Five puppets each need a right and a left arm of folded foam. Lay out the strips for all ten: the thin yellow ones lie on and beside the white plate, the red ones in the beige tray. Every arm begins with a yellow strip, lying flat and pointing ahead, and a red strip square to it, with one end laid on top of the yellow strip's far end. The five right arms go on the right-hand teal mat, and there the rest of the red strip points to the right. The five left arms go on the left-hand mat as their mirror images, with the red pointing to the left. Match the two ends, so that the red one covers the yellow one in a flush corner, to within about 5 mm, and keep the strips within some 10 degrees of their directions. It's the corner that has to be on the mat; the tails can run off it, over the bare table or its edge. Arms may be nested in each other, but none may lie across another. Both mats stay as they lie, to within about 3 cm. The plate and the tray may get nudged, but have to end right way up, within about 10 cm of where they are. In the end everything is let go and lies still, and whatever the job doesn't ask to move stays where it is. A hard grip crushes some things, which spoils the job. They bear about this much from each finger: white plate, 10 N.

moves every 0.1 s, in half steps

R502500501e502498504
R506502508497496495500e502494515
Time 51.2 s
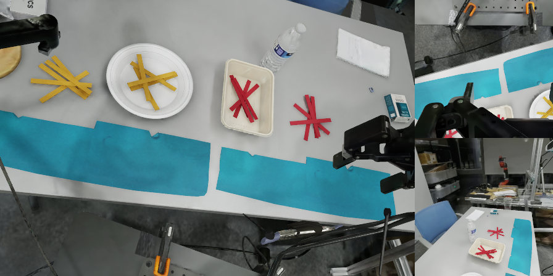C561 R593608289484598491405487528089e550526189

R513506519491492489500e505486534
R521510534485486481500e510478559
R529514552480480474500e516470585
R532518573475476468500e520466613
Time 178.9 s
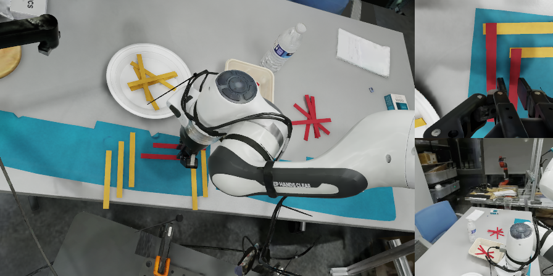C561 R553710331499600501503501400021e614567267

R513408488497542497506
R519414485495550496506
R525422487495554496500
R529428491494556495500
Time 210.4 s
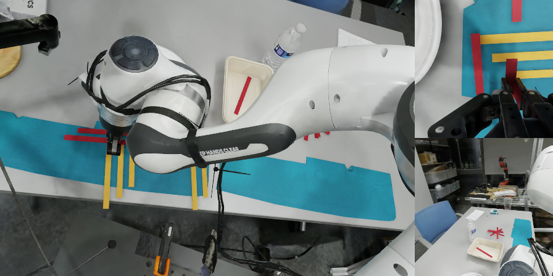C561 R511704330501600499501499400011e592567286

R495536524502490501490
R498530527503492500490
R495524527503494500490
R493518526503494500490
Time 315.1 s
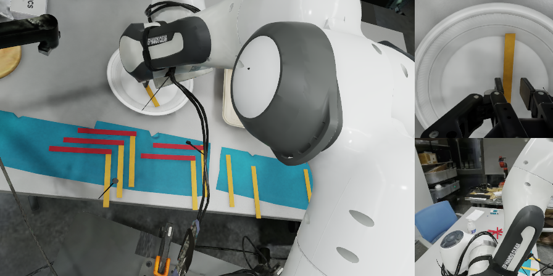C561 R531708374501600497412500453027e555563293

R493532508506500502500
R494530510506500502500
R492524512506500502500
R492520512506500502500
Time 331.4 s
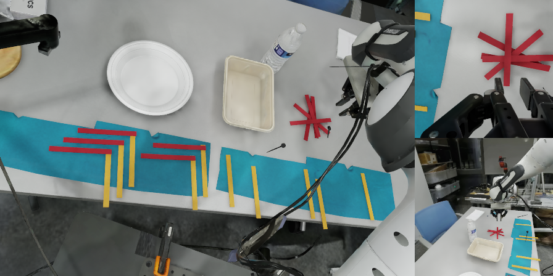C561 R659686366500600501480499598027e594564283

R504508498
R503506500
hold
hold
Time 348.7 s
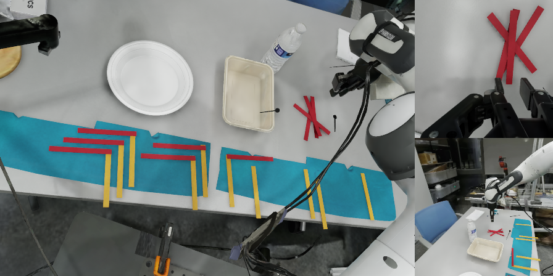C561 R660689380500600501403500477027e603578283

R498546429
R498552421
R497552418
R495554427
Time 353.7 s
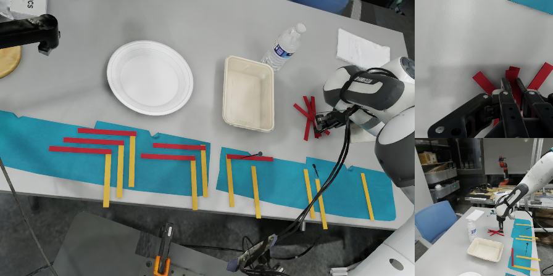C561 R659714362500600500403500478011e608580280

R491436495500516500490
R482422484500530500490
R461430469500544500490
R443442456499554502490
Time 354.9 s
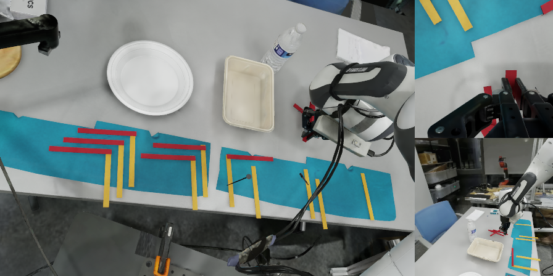C561 R639703349498600498410499544011e595558278

R443484447504564495490
R444482446504564495490
R445482447502562494490
R444482448502562494490
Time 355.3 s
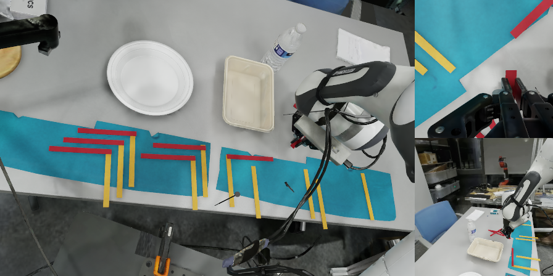C561 R630703343497600498427500568011e589552277

R446484450504564493490
R446484450504564493490
R446484450504564493490
R447484451504562495490
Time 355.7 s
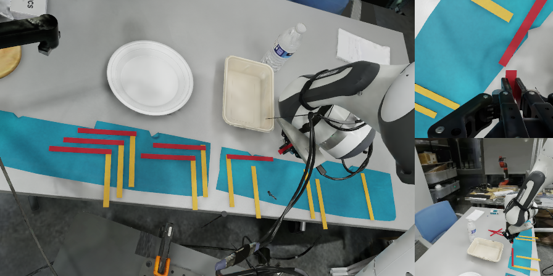C561 R621703337498600498449501586011e583548277

R447488451504562495490
R450492451505564494490
R454504452504564493490
R459512456504560493490
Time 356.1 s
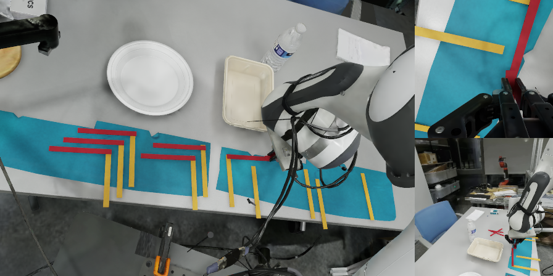C561 R612705331497600498476501597011e578546277

R474510466504546493490
R489516477504532493490
R500520484504522493490
R506524490505516494490
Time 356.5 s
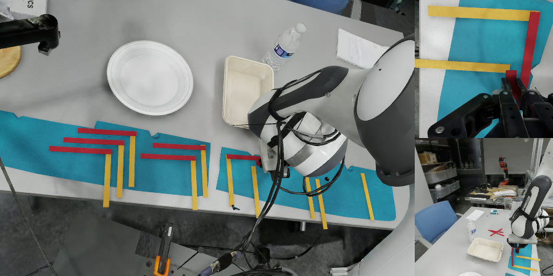C561 R608707327498600498489502599011e576546278

R508528494505512494490
R507528495504512495490
R507524498504510495490
R510520501504510495490
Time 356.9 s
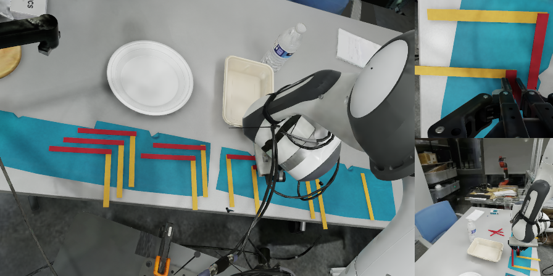C561 R607711326498600498490502599011e576548280

R512520505504510495490
R513522506505510497490
R513520509507508495490
R516516509507508495490
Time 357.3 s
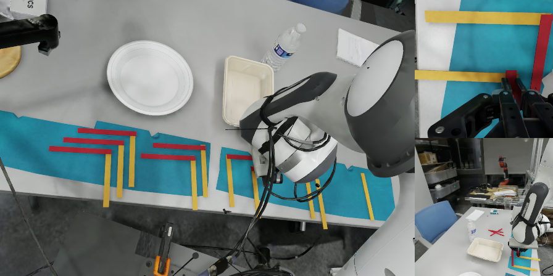C561 R607713325498600498491502600011e577550281

R516512509504508495490
R516506509504508495490
R516504509505508497490
R515504508504508495490
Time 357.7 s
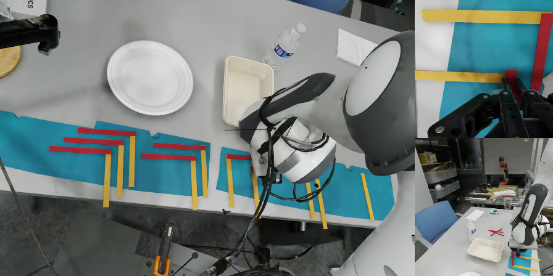C561 R607714326498600498491502600011e577551282

R513504506504508495490
R512504505503506497490
R509504502
R507502501
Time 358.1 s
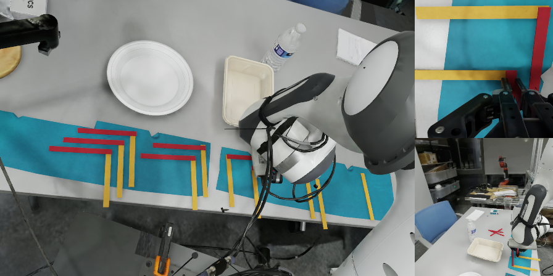C561 R608714327499600499494501600011e577551282

R504500501
hold
hold
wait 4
R498498499500500500514
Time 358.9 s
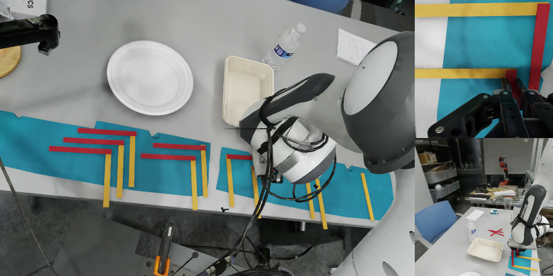C561 R609714327500600500494500600011e577551282

R498498499500500500510
R498498499500500500510
hold
R498478499
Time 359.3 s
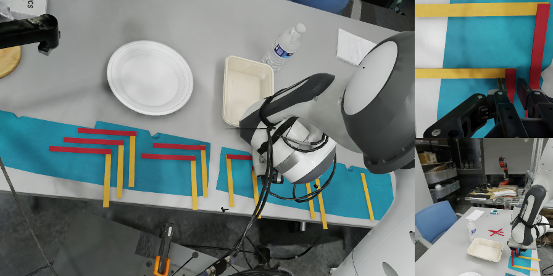C561 R609714327500600500494500600021e577551282

R498458499
R502416501500510500500
R500378500499520502500
R511360509497528503506
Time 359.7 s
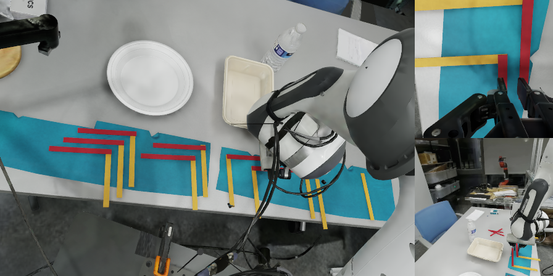C561 R612706329502600501500499600022e575547279

R520356517499532504506
R533384526499532504505
R545416531497530503500
R555452537495528503500
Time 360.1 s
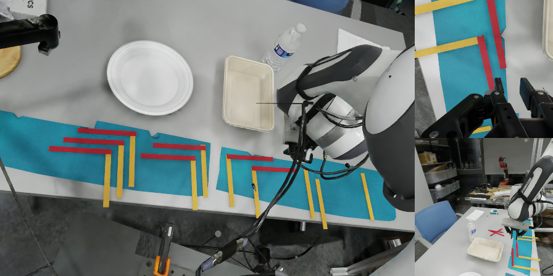C561 R618689334500600503517497598027e571538271

R561476543493526502500
R566492549493524502500
R570504553494524500500
R572512555494524500500
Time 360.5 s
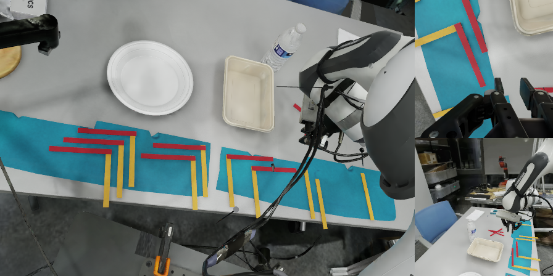C561 R628685341501600502530497595027e572541273

R575516555493524502500
R575516557495526503500
R575514560495526503500
R574512562496526505500
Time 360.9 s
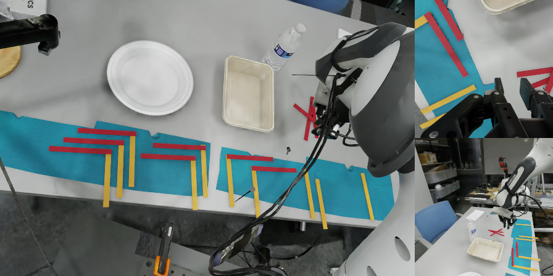C561 R639685349501600501542498591027e576547279

R574512562496526505500
R569512561497524503500
R563514555497522503500
R553514546497518503500
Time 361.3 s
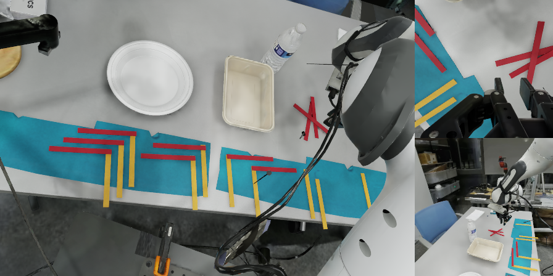C561 R649685357502600501553498585027e580554283

R542514540496516505500
R535512533496512505500
R529510528496510505500
R524508524497508503500
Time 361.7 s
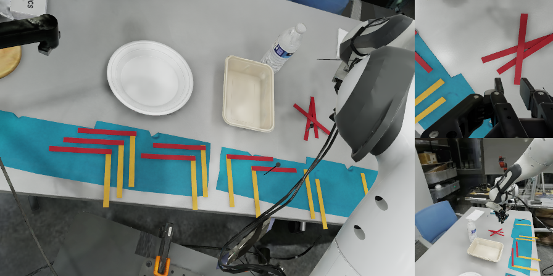C561 R654686361502600501557498582027e583559286

R520508520497506503500
R512508513498506506500
R511508512498504506500
R512506513498504506500
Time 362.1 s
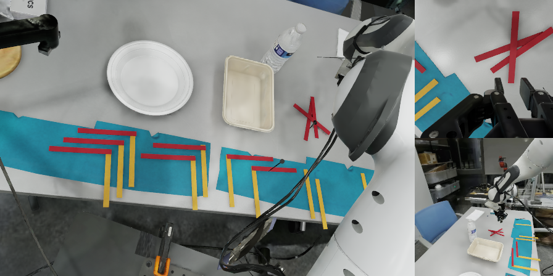C561 R657686363502600501559498581027e584562287

R512506513
R509506511
R505508507
R500508503
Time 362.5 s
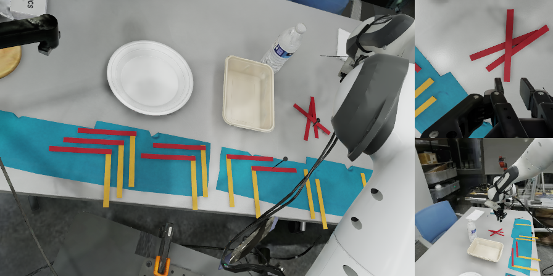C561 R658686364502600501560498580027e585564287

R496508502
R496506502
R496504502
hold
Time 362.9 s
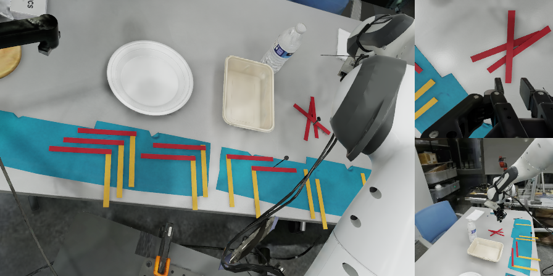C561 R658687364500600500560500580027e585565288

hold
hold
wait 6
R492512509
R484526521
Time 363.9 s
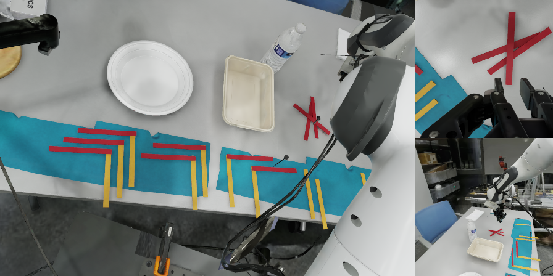C561 R657688365499600500560501580027e586566288

R475544534
R470560543
R471572549
R472578550
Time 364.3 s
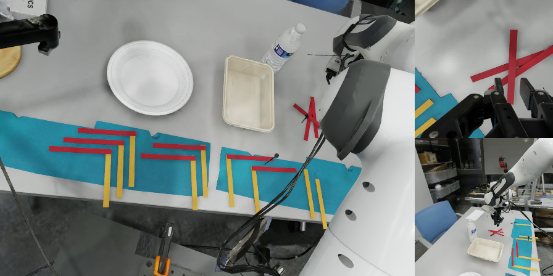C561 R651695370497600499560502580027e586571291

R479582548501500493500
R486578543501500493500
R494562537502500491500
R502554528504500493500
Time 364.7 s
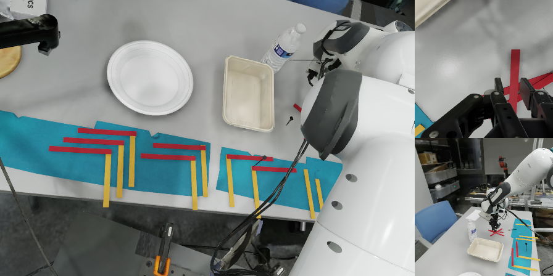C561 R647705374497600498561503579027e586579294

R507546522504500493500
R508540518502500494500
R508534515502500494500
R508530515502498494500
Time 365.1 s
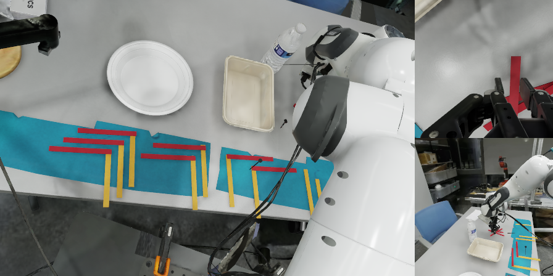C561 R647711375497600498561503579027e586584295

R509524514504498495500
R509520514504498495500
R509520511504500495500
R509516511504500495500
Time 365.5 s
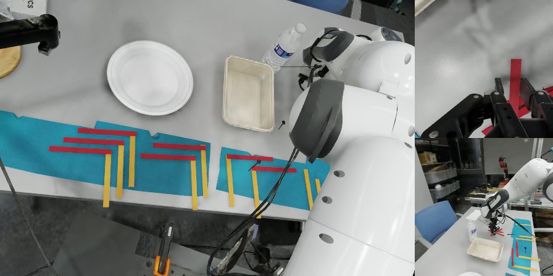C561 R647713375498600498561503579027e586587295

R508514509504500495500
R508512509504498495500
R508512509504498495500
R508512509504498495500
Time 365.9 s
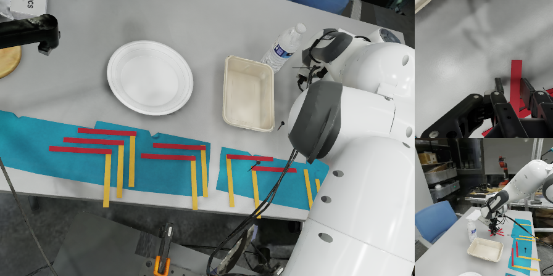C561 R647714375498600498561503579027e586588295

R508512509504498495500
R508512509504500495500
R508510509505500494500
R508508509505500494500
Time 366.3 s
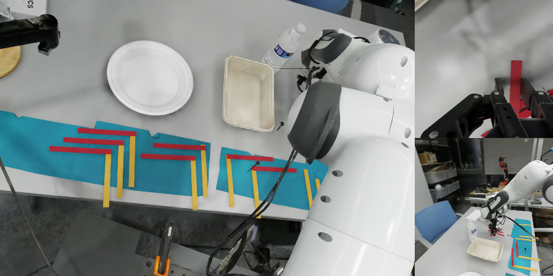C561 R647715376498600498561503579027e586588295

R508508509504498495500
R506506508
R505506507
R505504504
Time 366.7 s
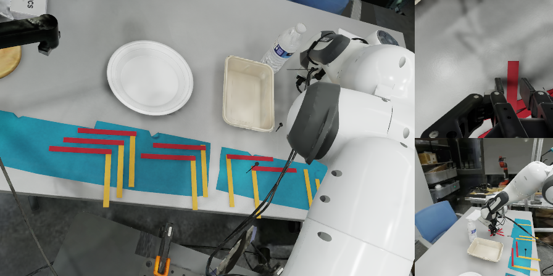C561 R648716376499600500561501579027e586589295

R503502503
hold
hold
hold
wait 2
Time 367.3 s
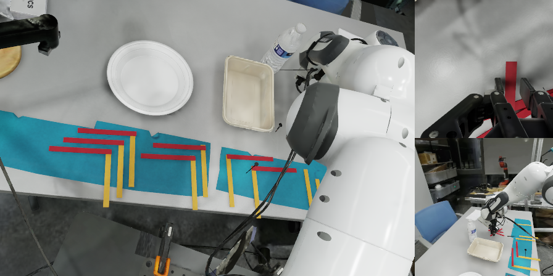C561 R648716377500600500561500579027e586589295

R500500500500500500473
R500502500500500500473
R500502500500500500476
R501502498500500500486
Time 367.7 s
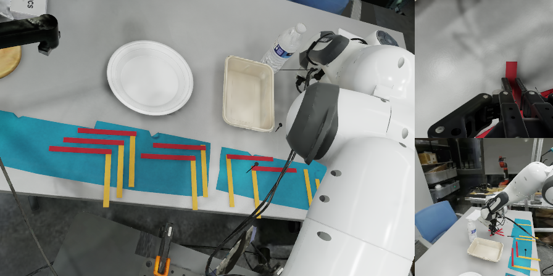C561 R648716377500600500561500580011e586589295

R501502498500500500489
R501502498500500500489
R501502498500500500489
hold
R501480498
R501458498
R501426480500488500490
R500398460500478500490
